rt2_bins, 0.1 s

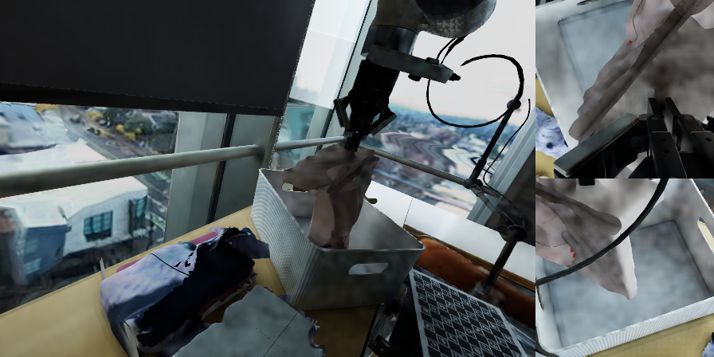R 564 11 325, -2 0 -100, 71 70 -1, 9. Camera 376 561 408, 53 -77 -35, -74 -62 25

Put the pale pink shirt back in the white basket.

0 113 124 120 128 128 98 255
